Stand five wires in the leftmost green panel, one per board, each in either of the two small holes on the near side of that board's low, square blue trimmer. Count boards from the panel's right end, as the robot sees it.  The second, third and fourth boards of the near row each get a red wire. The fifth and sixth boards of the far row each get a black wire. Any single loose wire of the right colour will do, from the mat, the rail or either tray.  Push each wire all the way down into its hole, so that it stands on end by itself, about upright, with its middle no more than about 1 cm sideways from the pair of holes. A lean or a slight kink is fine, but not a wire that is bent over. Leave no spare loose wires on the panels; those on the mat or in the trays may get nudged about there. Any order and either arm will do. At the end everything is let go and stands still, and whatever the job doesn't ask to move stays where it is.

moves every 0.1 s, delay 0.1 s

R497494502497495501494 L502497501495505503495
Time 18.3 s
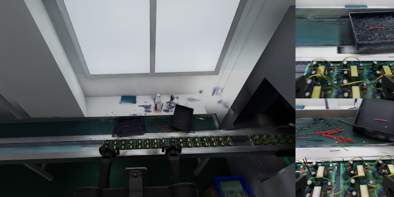C545 R537770395500535594600501500099e550769275 L420771393498535594600500502099e412768273

R493488505494490501494 L503493504489510506495
R491474514493484500486 L508482515486515510487
R485466522492479501490 L516471527486519513490
R480464529492477500485 L530470538486521512486
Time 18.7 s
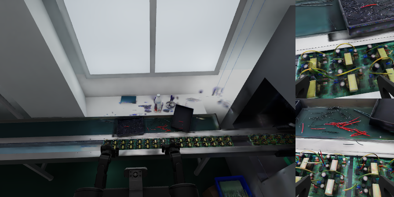C545 R531766397477549584597508521083e556767285 L425771395511559580598509480084e405766284

R474470531490477500491 L533480540483520512491
R471476533488477501486 L538492544481520512486
R469479534487477501491 L539497546480519513491
R471482534487478501485 L540502546478519513486
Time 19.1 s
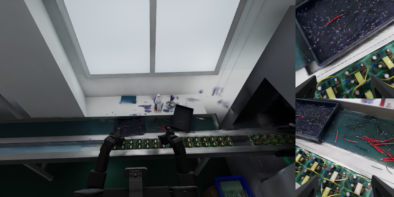C545 R517754407448561560583518553064e563759310 L440766409519581556584516448065e402756315

R472484533487478501491 L543504546478519512491
R477490529485478501486e512455563 L543510541477519512486
R480493527485478501491e512448560 L538515536476518512491e531431575
R494501521487482497488 L525519526478515512489e530431561
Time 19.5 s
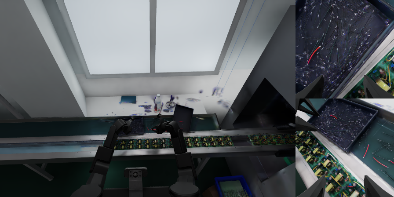C545 R504746415430565531561532572047e564747332 L455766424519594529565510425049e409739342

R498504516487486499494 L512522520480514514494
R499505509489489500493e505467526 L508523513486507508490
R499506507492493500500e508470521 L505524507491501505493
R504505504497496497500 L499517501495499504500
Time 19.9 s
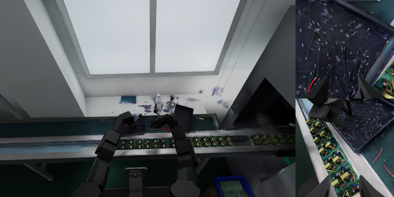C545 R500746418426567505544543579036e565733346 L463772432512599509551501414036e419719360

R510504505498501498500 L494508499497499503500
R507503502 L496500501
R504500502 L499497502
R504500502 L499496503
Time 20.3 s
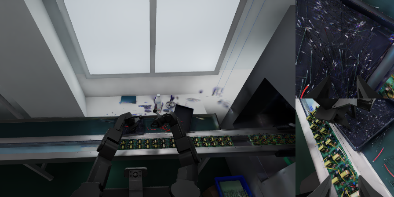C545 R501746419426568502543544579035e566730348 L462777431510599504552498415034e422716361

R504500502 L500496503
R504499502 L500496502
R502499502 L501498501
L502499500
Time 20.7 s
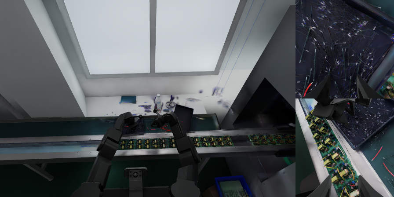C545 R502747419427568502544544578035e566729348 L461776431509599505552499415034e422715362

hold
hold
hold
hold
L498500500500497500477
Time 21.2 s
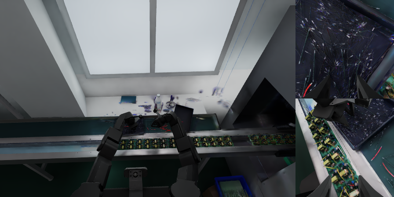C545 R502747419427568502544544578035e566729348 L462776431509599505552499415034e422715362

L495502499500495500477
L498505498501497498489
L499509497
L497516495
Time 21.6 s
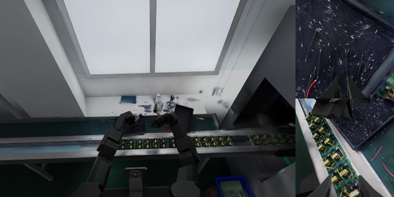C545 R502747419427568502544544578035e566729348 L462774433508599507555501416010e422715362

L494517495
L493515495
L494512494
L494510495
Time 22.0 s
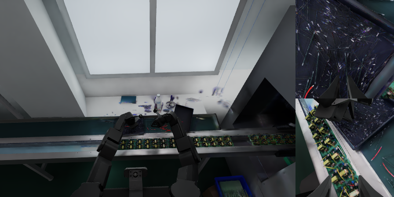C545 R502747419427568502544544578035e566729348 L462776433510599508555501417010e422716361

L495509495
L495509495
L496509495
L496508496
L496505497
L496502499
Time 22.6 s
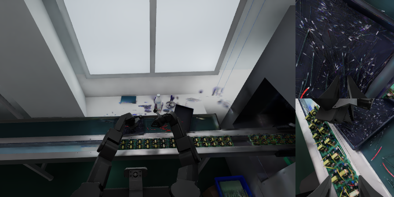C545 R502747419427568502544544578035e566729348 L462778431510599506555500417010e422717361

L497501500
hold
hold
hold
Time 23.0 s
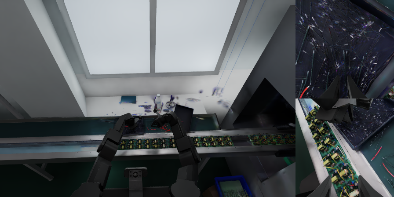C545 R502747419427568502544544578035e566729348 L461779431509599506556500417010e422717361

L500504498499500500500
L499506497
L498508496498499501500
L499509495
L499509496499499500500
L501509496
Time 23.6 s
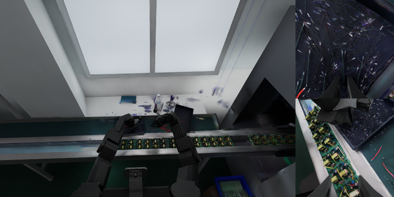C545 R502747419427568502544544578035e566729348 L461780431509599505556499417010e422718360

L501512495
L500511495
L500511494
L500511493
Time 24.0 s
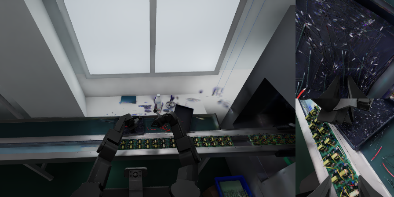C545 R502747419427568502544544578035e566729348 L461780431510599506557499418010e422718360

L500511493
L500511493
L500511493
L500511493
L500511493
L500511493498500501489
L500511493498500501489
L500511493
L500510494
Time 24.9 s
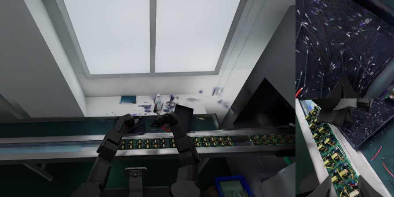C545 R502747419427568502544544578035e566729348 L461780431510599506557500418000e422718360

L500510493
L500509494
L500507495
L500505495
L500497496
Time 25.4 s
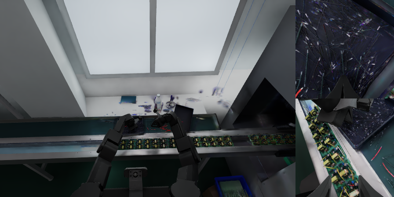C545 R502747419427568502544544578035e566729348 L461780431510599506557500418000e421719360

L500489497
L504482496
L508474496
L510480499503501497500
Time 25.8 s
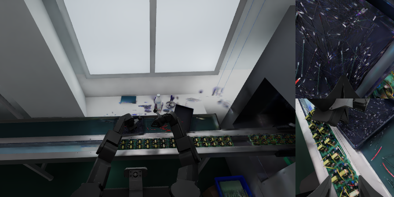C545 R502747419427568502544544578035e566729348 L460776428506600502557498418000e420721359

L509489502503501497500
L504495502
L504496501
L504496501
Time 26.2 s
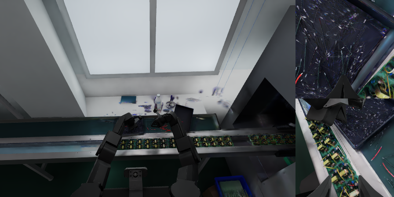C545 R502747419427568502544544578035e566729348 L461774428507600504557499418000e419722358

L504496501e498496502
L503497501e498496502
L496499502501501503500
L499497503
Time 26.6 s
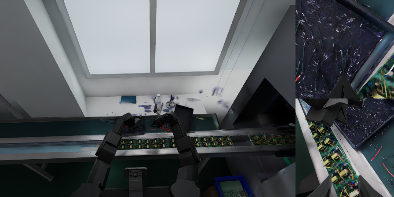C545 R502747419427568502544544578035e566729348 L462774428510599504557498418000e419722358

L500498501
hold
L501490500503502494500
L501481499506505488500
Re510489502 L500478494512507480500
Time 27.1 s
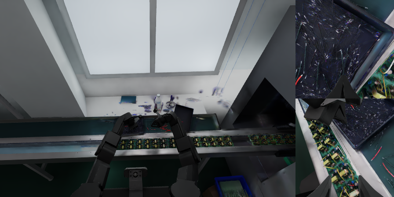C545 R502747419427568502544544578035e567728348 L463769428516598508553498415000e415724356

Re514485503 L500485487513508474500
R490502499500501497500 L500494479513510474500e460527470
R470500500501503501500 L500495480514509474500e464522471
R451500496502500504500 L500496480515510476500
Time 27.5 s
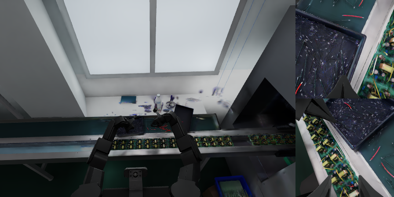C545 R500746421428569506548543576035e567726350 L464763423554581523540499409000e403732346

R440502493501498505500e480498511 L505501478513510475500
R442506491500498503500e481497511 L504503483510508479500
R449506492500498501500 L500500490508506482500
R460501496502499503500 L501496497506504487500
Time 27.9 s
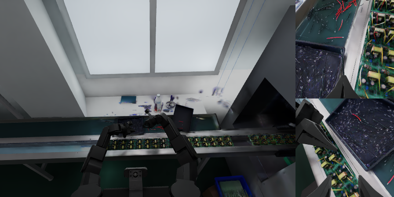C545 R484748420426567507547545576035e562727352 L467762416578557525528505404000e396738339

R471508493501498502500 L500498500502501491500
R488510495 L498503500500500496500
R493508495 L497506500
R493507495 L497506500
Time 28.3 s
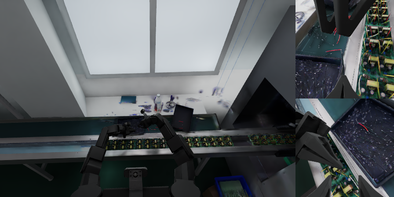C545 R476748420425566508546543578035e557727353 L468760416585546525525508403000e395738338

R493507495 L497505500
R492507495 L497505500
R493507495 L497505500
R495506495 L498505499
R496504497 L499504499
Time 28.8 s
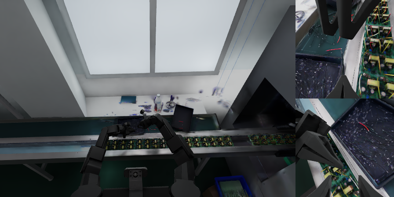C545 R475749419425566508546543578035e557727353 L468760416585546526525507403000e395738338

R497502497 L500502499
R498500499
R498500499
hold
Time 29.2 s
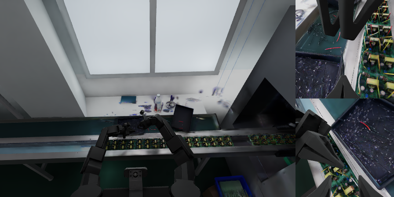C545 R475750419425566507546544577035e557728353 L467761416585547525526506404000e395739338

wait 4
R498502499
R496504497
R493510496
R492513496
R493513497
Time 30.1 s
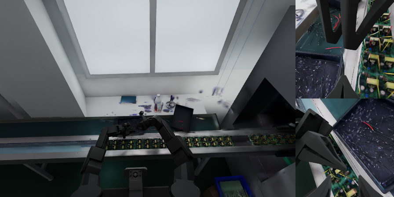C545 R472752417424564507545545577035e556729353 L467761416585547525526506404000e395739338

R497509499
R500509501500500498484
R500509501500500498484
R498509501500500499492
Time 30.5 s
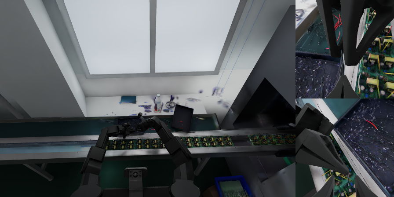C545 R470755416424564506544545577022e555730352 L467761416585547525526506404000e395739338

R498509500
R499510500
R499510500
R500506500
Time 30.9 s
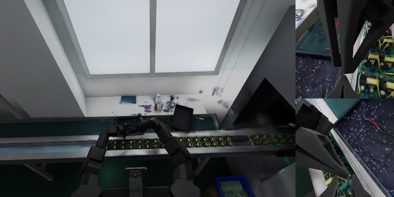C545 R469757416423564506544545577017e554731352 L467761416585547525526506404000e395739338

R501504501
R502503501
R502502502
R502502502
R502502501
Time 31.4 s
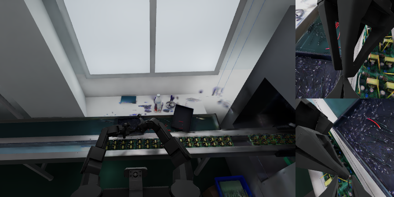C545 R468758416424564506544545577017e553731352 L467761416585547525526506404000e395739338

R502501501
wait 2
R502502501
R503502501
R502502501
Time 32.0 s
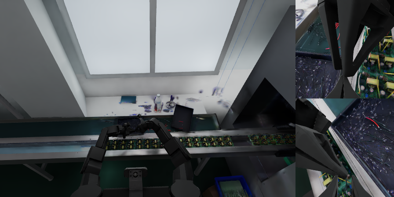C545 R469758416424565506544545578017e553731352 L467761416585547525526506404000e395739338

R502501501
R502501500
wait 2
R501500500500501500483
R501501500500501500483
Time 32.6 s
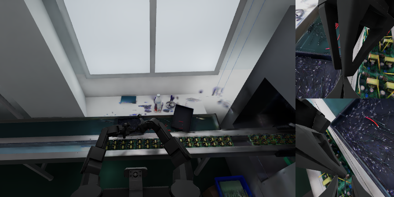C545 R469759416424565506545545577006e553731352 L467761416585547525526506404000e395739338

R501500500500500500495
hold
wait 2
L500500501500500500514
L500500501500500500514
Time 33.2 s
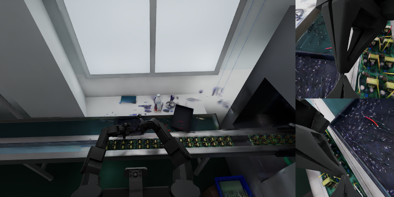C545 R469759416424565506545545577000e553731352 L467761416585547525526506404001e395739338

L500499501500500500511
hold
hold
hold
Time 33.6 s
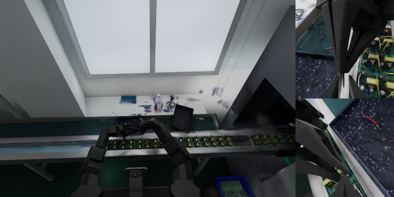C545 R469759416424565506545545577000e553731352 L467761416585547525526506404013e395739338

hold
L493499499500500500513
L487498497500500500513
L481496497500499500511
L477495497500499500505
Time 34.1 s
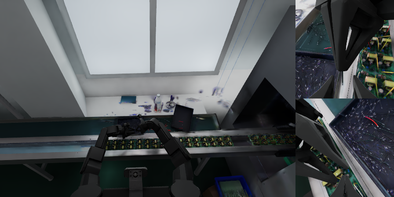C545 R469759416424565506545545577000e553731352 L464761415585547525526505404027e394738337

L487496496
L496499496
L502499496
L501499496
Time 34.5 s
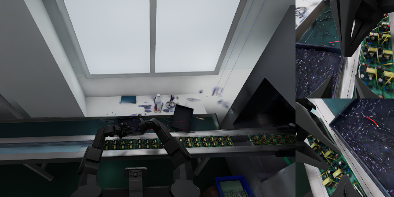C545 R469759416424565506545545577000e553731352 L461760415584547526526505404028e391738336

L501499497
L501499497
L500500498
hold
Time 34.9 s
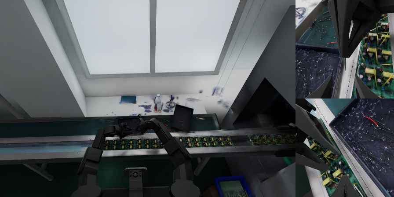C545 R469759416424565506545545577000e553731352 L461760414585547525526506404028e391738336

hold
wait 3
R498501499501500495500 L486496498500495501500
R496501499502499491500 L474491496499490501500
R486498497503498490500 L463493494500489501500
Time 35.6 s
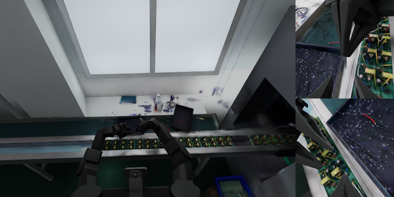C545 R469761416429570506548542577000e552731353 L456758414583547531533504406028e388739332

R478493499503498490500 L463495495500491501500
R470490496504497491500 L465494497500491501500
R477491497503497495500 L479495499500494501500
R479494496502497495500 L478497498500495500500
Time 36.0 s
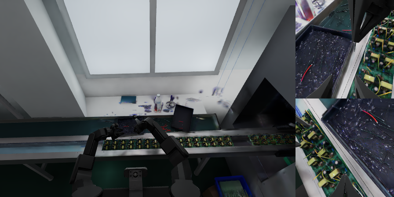C545 R463760415438578508552534578000e547729355 L442757412578548540544504410028e381740323

R480498499502499493500 L473499500500493500500
R472496497503498492500 L462501500499491501500
R478495497502498495500 L473501500499494501500
R481497498502498496500 L476501501500494500500
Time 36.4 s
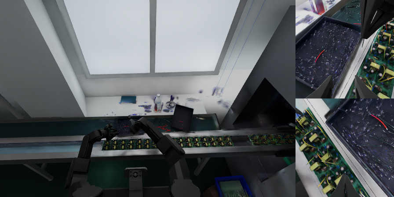C545 R456760414444583509554528579000e542727357 L432757412574549547552503415028e376740318

R483501499501500493500 L473500501500493500500
R475501497501499492500e478484511 L464504500498491501500
R478497497502497496500e484484510 L473502500499494501500
R483498498502498495500 L475502502499493500500
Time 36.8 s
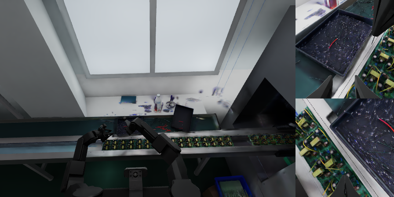C545 R450761413452587510556522580000e535724360 L420757412569550553560502420028e372739314

R483502499501500493500 L471505503498491500500
R475503495501499491500 L463508501498490500500
R478498496502498495500 L473505501499493501500
R480502496503498493500e478483507 L472508502497489501505
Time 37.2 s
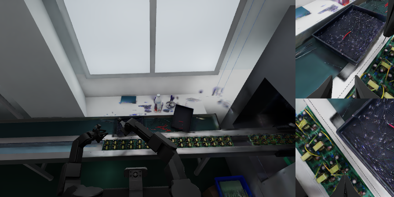C545 R443762411459591510557517581000e528720362 L410757412563550560568502427028e369739309

R483509498503500488500e473480507 L471509503497487500505
R483506497502499490500 L477508499498490501500
R480506492501498496500 L487503500499492501500
R490511495 L494500501500492501500
